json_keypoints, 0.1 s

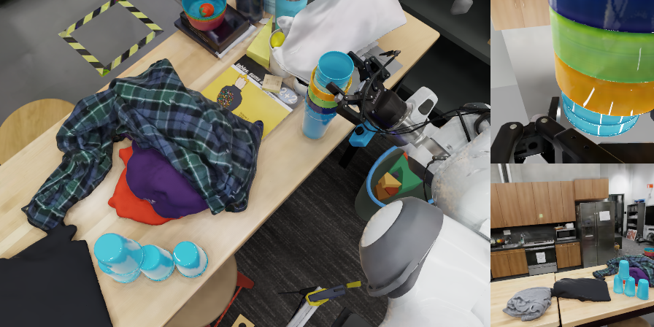R 616 321 269, -14 91 40, -99 -16 1, 88. Camera 123 149 909, 30 26 -92, 65 -76 0
{"arm": {"points": [633.0, 212.5, 221.4, 669.2, 329.9, 268.8, 562.3, 312.4, 270.0]}}

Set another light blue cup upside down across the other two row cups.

{"arm": {"points": [634.2, 216.5, 223.8, 673.1, 331.8, 274.1, 565.7, 317.0, 274.4]}}
